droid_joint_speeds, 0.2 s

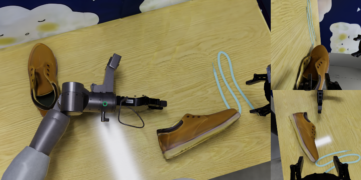R joints -87 66 87 -115 37 9 80, 255 -350 209, 15 60 -79, 97 -24 0, 70. L joints -34 18 53 -75 -112 65 -2, 328 -130 81, -26 -93 -24, -8 -23 97, 30. Camera 104 12 1051, 29 -8 -95, -27 -96 0

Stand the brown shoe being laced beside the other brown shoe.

[0.00, 0.00, 0.00, 0.00, 0.00, 0.00, 0.00, 0.00, -0.08, -0.14, 0.12, 0.29, 0.21, 0.14, -0.42, 0.57]
